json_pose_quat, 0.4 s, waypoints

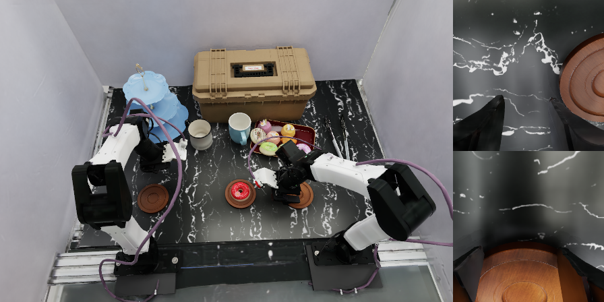R 202 -138 26, -2 39 -92, 100 5 0, 58. L 300 286 87, 2 -33 -94, -100 6 -4, 35. Camera -163 50 934, 52 0 -86, -4 -100 -2
{"right": {"position": [0.202, -0.138, 0.026], "rotation": [0.142, -0.674, -0.712, -0.136], "gripper": 0.058}, "left": {"position": [0.300, 0.286, 0.087], "rotation": [0.109, 0.672, -0.721, 0.131], "gripper": 0.035}}

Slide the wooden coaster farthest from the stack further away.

{"right": {"position": [0.222, -0.191, 0.023], "rotation": [0.125, -0.749, -0.636, -0.141]}, "left": {"position": [0.347, 0.221, 0.115], "rotation": [0.172, 0.699, -0.662, 0.208], "gripper": 0.034}}
